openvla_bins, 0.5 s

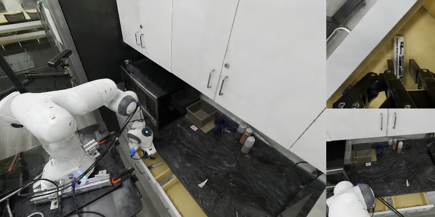R -142 387 1310, -10 67 73, 19 -71 68, 30. Camera 1036, -1 -74 -67

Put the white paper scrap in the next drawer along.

128 128 128 128 128 129 85
